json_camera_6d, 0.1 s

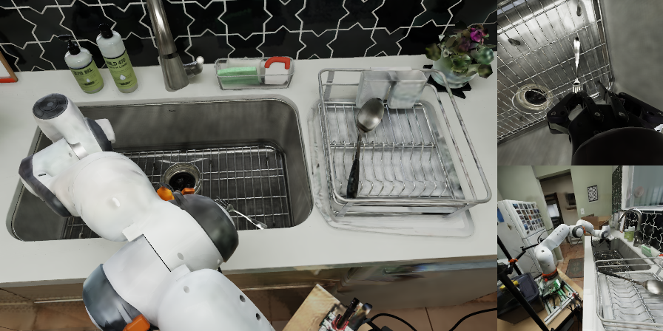R -443 11 1009, -13 39 91, -93 -38 3, 37. Camera 995, -1 -53 -85
{"arm": {"position": [-0.443, 0.011, 1.009], "rotation": [-0.354, 0.841, -0.408, -0.926, -0.377, 0.027], "gripper": 0.037}}

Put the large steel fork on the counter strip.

{"arm": {"position": [-0.447, 0.008, 1.011], "rotation": [-0.358, 0.842, -0.403, -0.924, -0.381, 0.024], "gripper": 0.037}}
